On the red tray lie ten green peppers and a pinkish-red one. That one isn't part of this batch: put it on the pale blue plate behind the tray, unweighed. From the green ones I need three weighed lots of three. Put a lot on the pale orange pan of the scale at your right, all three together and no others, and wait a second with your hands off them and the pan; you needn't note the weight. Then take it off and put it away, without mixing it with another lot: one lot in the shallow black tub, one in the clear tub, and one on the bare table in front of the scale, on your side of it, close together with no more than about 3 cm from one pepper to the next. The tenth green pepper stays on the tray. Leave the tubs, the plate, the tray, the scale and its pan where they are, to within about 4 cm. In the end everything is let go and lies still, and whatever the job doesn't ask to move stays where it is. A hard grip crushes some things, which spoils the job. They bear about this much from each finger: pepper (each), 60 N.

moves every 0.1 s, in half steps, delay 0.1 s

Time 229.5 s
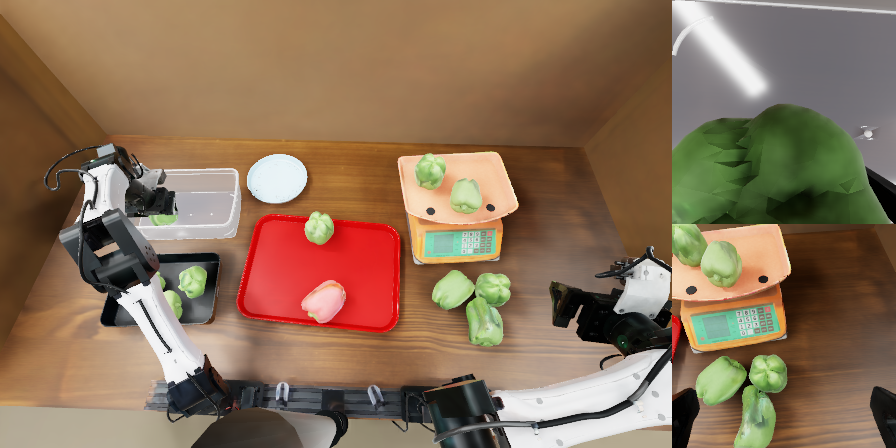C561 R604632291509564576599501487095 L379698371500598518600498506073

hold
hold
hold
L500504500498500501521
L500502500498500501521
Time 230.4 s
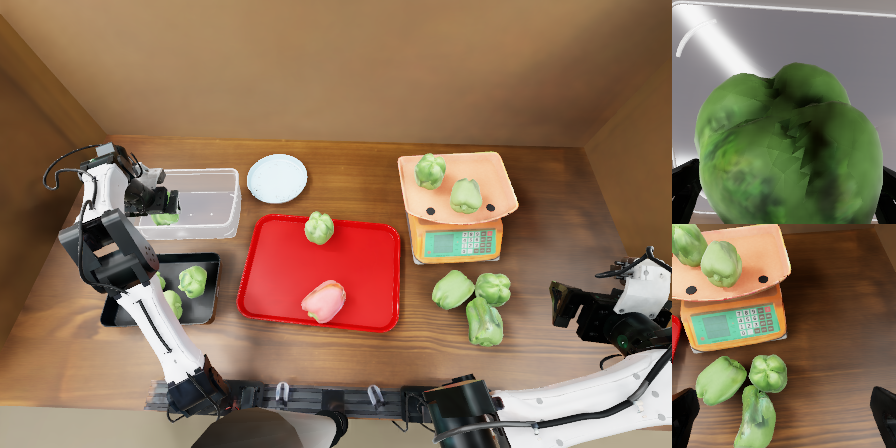C561 R604632291509564576599501487095 L379697371500598519600499506093

L505482496503500503500
L508460492508500503500
L511422491514500507500
L513396495519500509500
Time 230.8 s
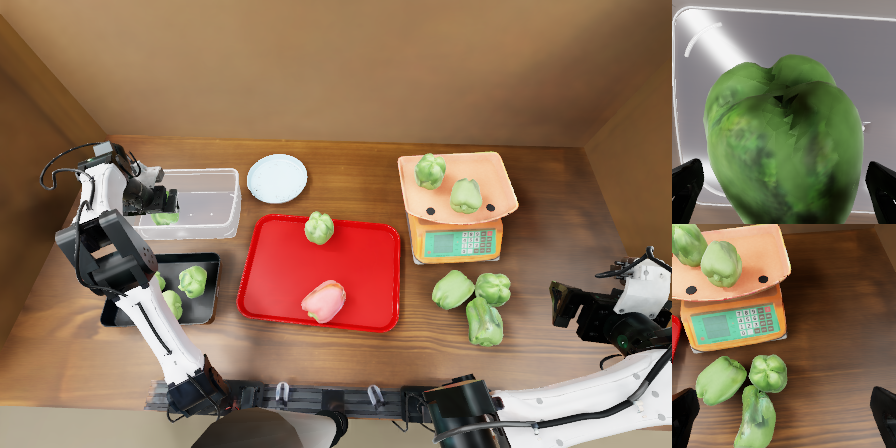C561 R604632291509564576599501487095 L379691370498597523600500506093

L518370497530504514500
L523358499536510517500
L556364498537516517500
L587376505537522515500
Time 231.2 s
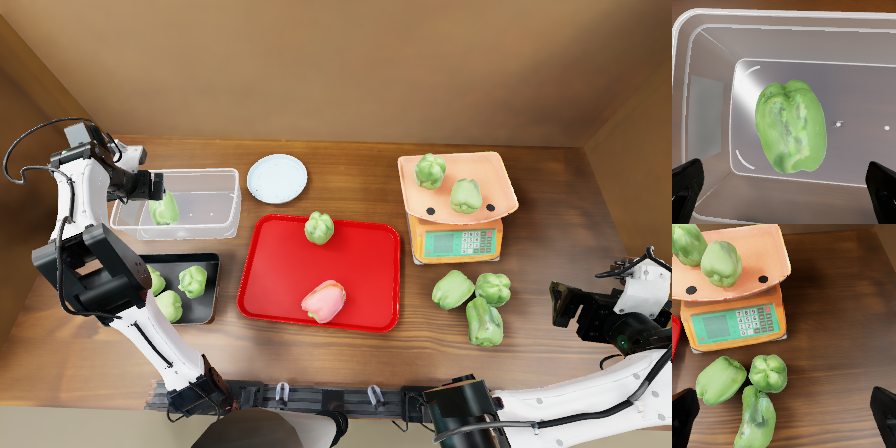C561 R604632291509564576599501487095 L380664370487589544599511506093

L635422506529528507500
L661460506524530501500
L675500502515528494500
L676520499509526490500
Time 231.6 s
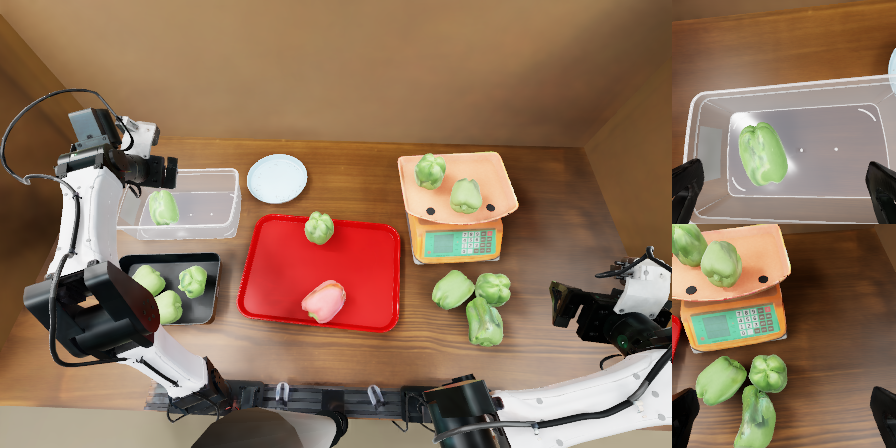C561 R604632291509564576599501487095 L403649372491577564598518493093

L674528500508522488500
L673528498506520489500
L670526497505518487500
L666524497504518490500
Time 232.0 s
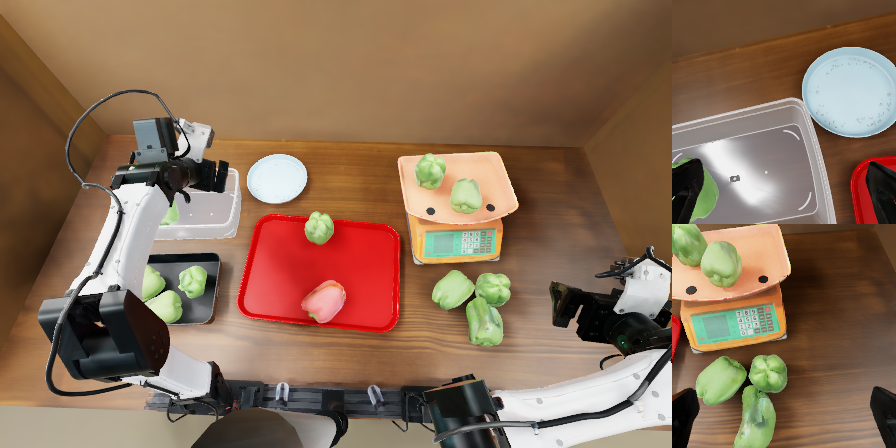C561 R604632291509564576599501487095 L434649373506571570596514477093

L662526497504516490500
L660526498502516490500
L660526498502516490500
L659526500502516490500
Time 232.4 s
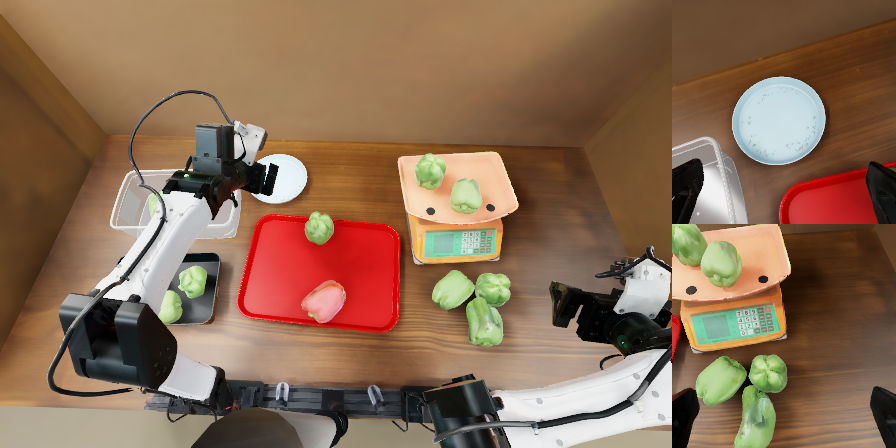C561 R604632291509564576599501487095 L463647373521564574593511464093

L661538501499516492500
L663548505497516493500
L666544512498516494500
L666528517503516492500
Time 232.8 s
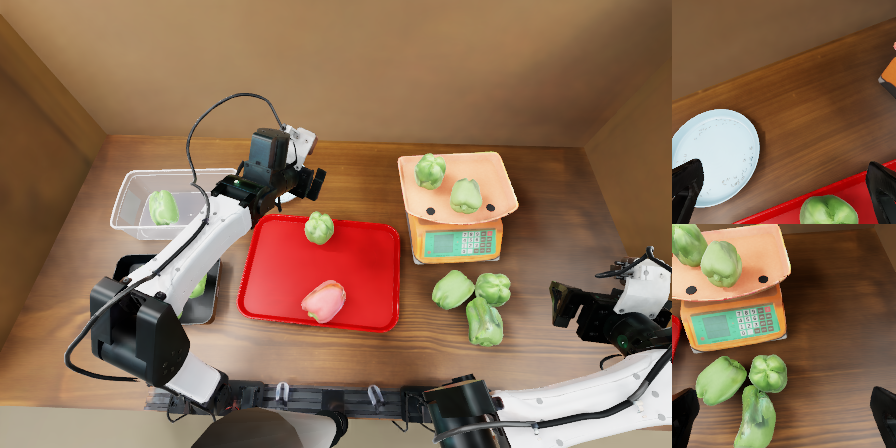C561 R604632291509564576599501487095 L491649371535560572587507452093

L668516518505516491500
L670520517505518491500
L673524518504518490500
L677528518502520490500
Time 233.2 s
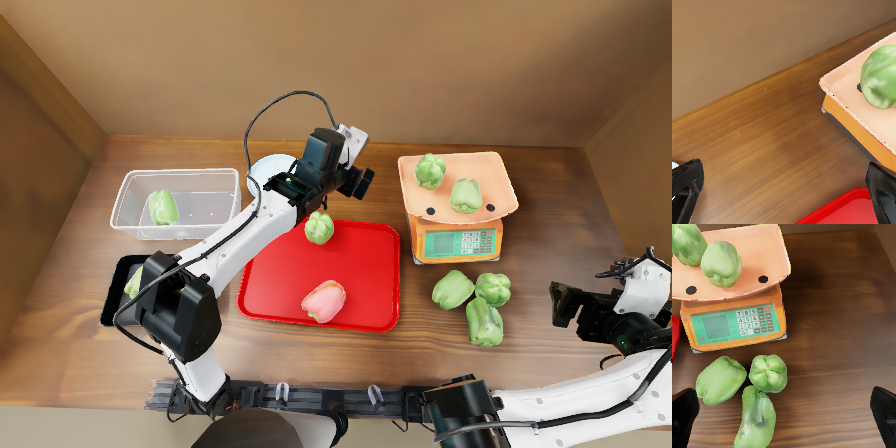C561 R604632291509564576599501487095 L519646373548552571581505441093

L660530515501518491500
L648532511501518491500
L620532506500514494500
L602534505500512494500
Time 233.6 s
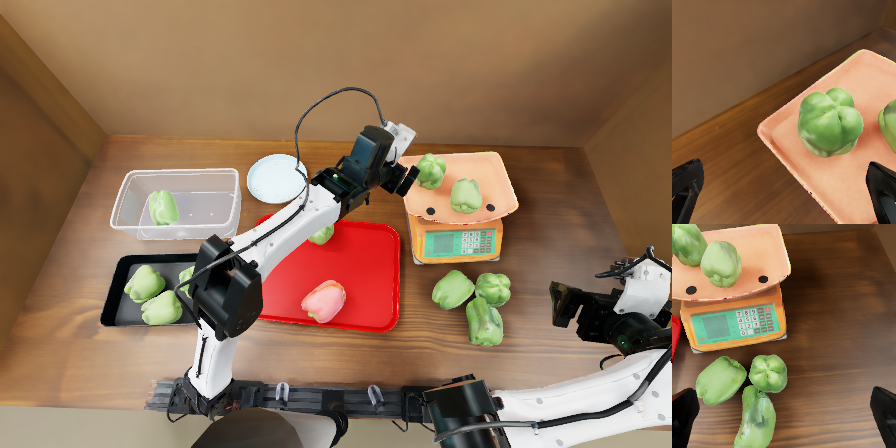C561 R604632291509564576599501487095 L542645374558546567575503434093

L582538500498510496500
L570542496497510497500
L551544498496508500500
L537542500494506500500
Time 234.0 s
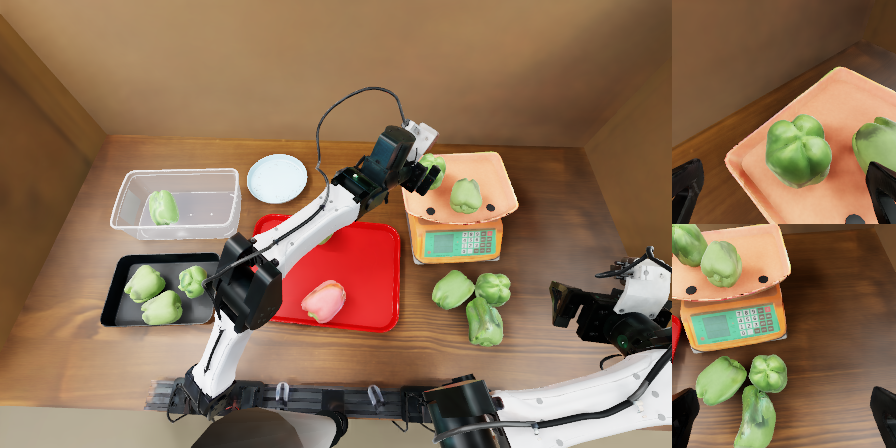C561 R604632291509564576599501487095 L551645374562543566572502431093

L526542500494504500500
L522544501494502502500
L522546501493502503500
L520546502493502503500
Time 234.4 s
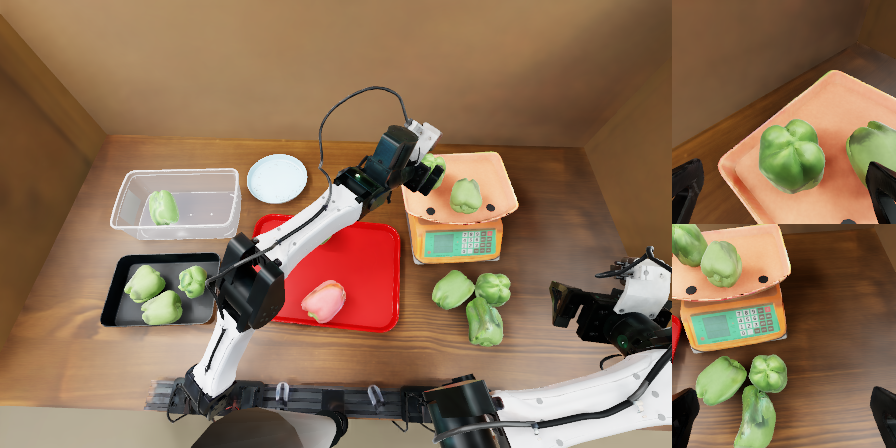C561 R604632291509564576599501487095 L552645374563542565572501430093

L519542499494502502500
L512530497
L506512498
hold
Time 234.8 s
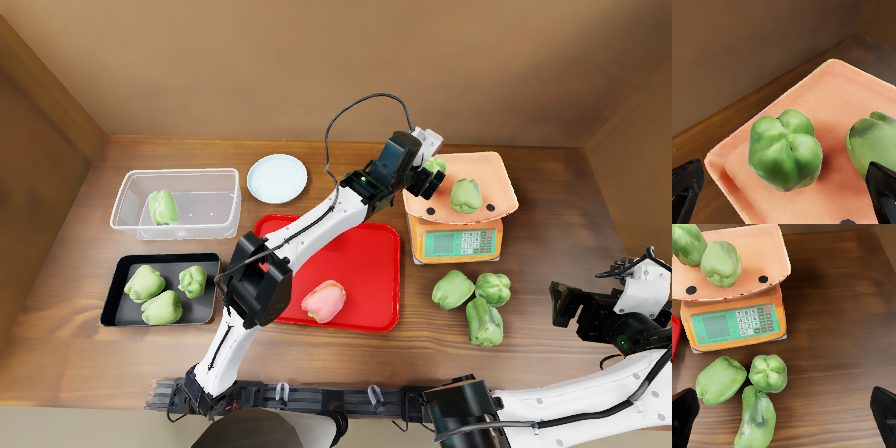C561 R604632291509564576599501487095 L554650374563545563571500429093

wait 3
L500504500
L498504501
L498504501
L499504498
L499504498
L500504500
L511522511
L523538523
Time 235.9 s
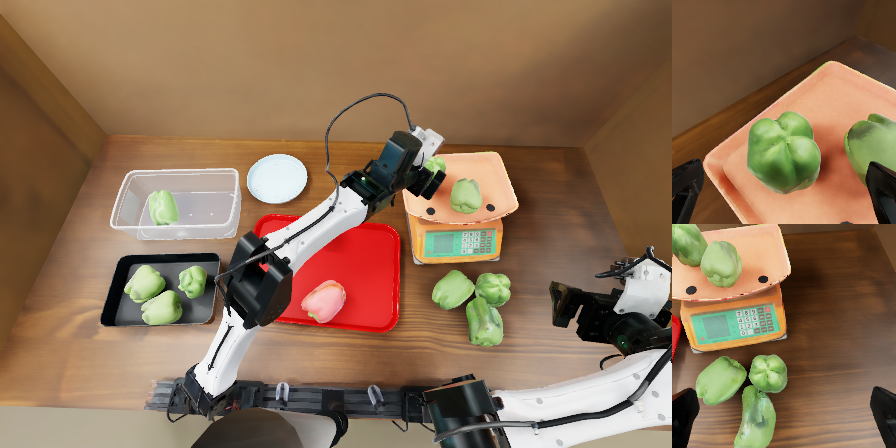C561 R604632291509564576599501487095 L555650374563544564571500429093

L531552532
L534548534
L531532532
L530520531505500496500
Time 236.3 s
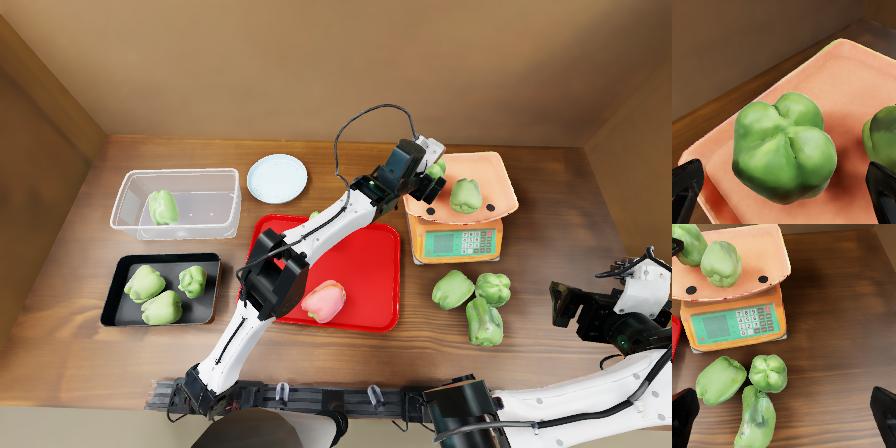C561 R604632291509564576599501487095 L559664379562548562571500429093

L527510528505500496500
L525510524
L519510520
L516510517
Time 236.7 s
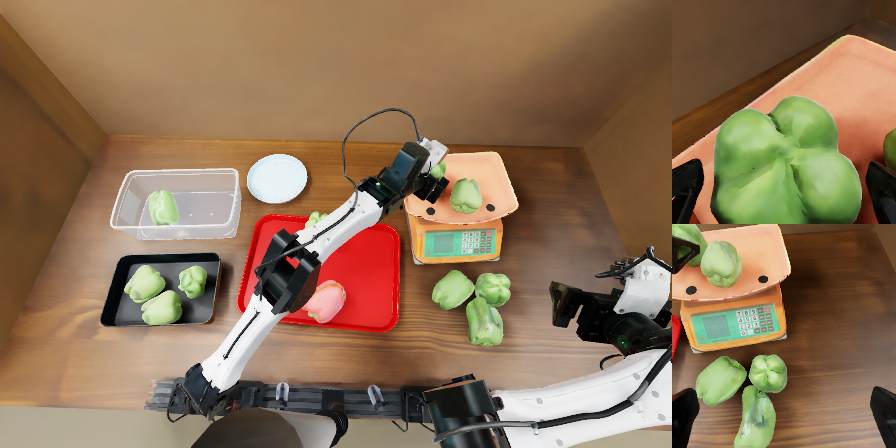C561 R604632291509564576599501487095 L563668383562546563571500430093

L514508512
L511504511
L510502509
L510500509
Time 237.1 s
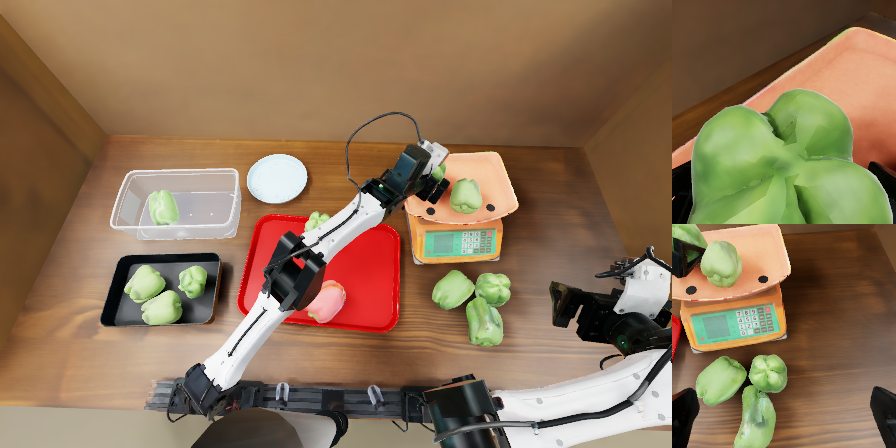C561 R604632291509564576599501487095 L565672385562546563571500430093

L507496506
L503492503
L503488501
L503486501
